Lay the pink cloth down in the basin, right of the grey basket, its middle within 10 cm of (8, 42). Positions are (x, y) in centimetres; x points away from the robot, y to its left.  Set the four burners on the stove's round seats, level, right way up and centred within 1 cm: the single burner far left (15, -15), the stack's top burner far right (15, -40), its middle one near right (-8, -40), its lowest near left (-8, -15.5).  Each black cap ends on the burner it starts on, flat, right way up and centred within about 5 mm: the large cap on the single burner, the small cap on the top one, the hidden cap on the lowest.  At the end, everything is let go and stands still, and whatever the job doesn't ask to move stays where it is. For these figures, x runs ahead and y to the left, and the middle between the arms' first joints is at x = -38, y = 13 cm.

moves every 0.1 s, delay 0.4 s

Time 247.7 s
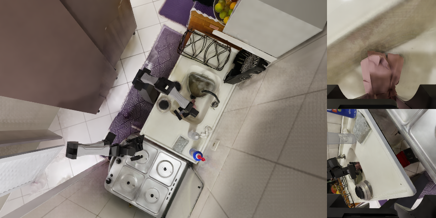C584 R457819234567570525434571475053 L556862292507600496444507582048

L497509501501500501516
L498508501
L498507501
L498506501
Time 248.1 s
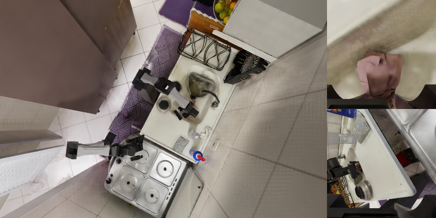C584 R457819234567570525434571475053 L556862292507600496444508582057

L498503501
L494491503501500502500
L491480505502500503500
L491466505502500504500
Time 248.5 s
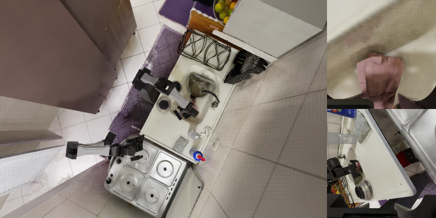C584 R457819234567570525434571475053 L556864292507600496444507582074

L493453503
L494438500498501501500
L494428499496501500500
L488423502494501500500
